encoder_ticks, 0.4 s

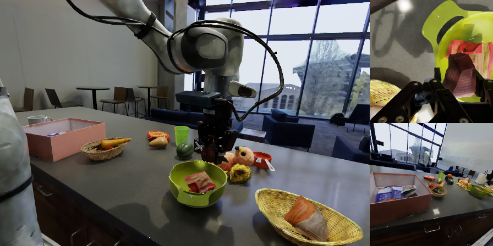R joints -21 -10 -23 -133 -6 120 -6, 328 -332 176, -8 1 -100, 56 83 -3, 43. Camera -127 -444 382, 89 39 -23, 41 -91 4
1814,1932,1786,534,1974,3414,1978,43

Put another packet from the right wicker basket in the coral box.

1838,1818,1845,418,1952,3435,2042,43
